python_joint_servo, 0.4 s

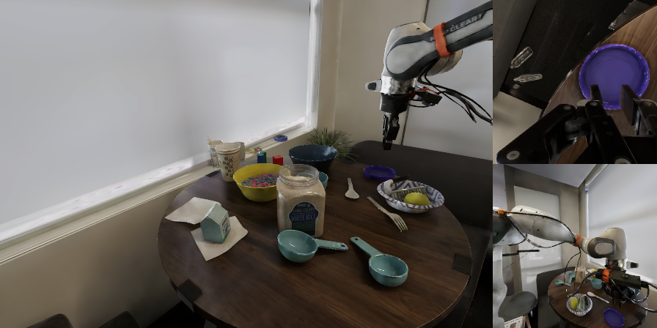R joints 0 4 -23 -109 0 115 -49, 539 -231 103, 3 -3 -100, -44 90 -4, 25. Camera 293 622 393, 68 -62 -38, -70 -71 -8
arm.servo_j([-0.007, 0.072, -0.396, -1.904, -0.001, 2.008, -0.849])
arm.gripper.move(0.025)

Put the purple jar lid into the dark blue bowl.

arm.servo_j([-0.039, 0.188, -0.399, -1.753, 0.067, 1.930, -0.917])
arm.gripper.move(0.026)
